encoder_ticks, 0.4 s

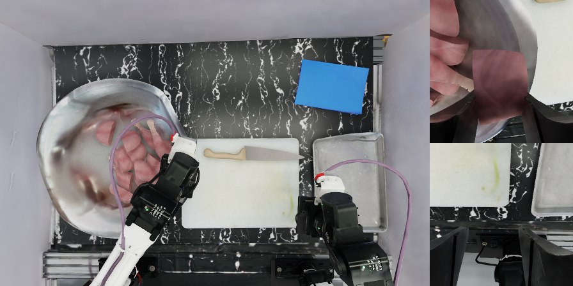R joints 10 82 75 -75 1 10, 235 -261 165, 15 0 -99, 1 -100 0, 60. L joints -31 113 106 -71 -5 -17, 335 107 140, 22 -5 -97, -22 -98 1, 45. Camera 455 0 852, -2 1 -100, 0 -100 -1
2158,2975,2903,1194,2055,2161,60,1691,3330,3250,1239,1994,1851,45

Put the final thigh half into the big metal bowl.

2158,2975,2903,1194,2055,2161,60,1795,3262,3204,1215,2012,1951,0
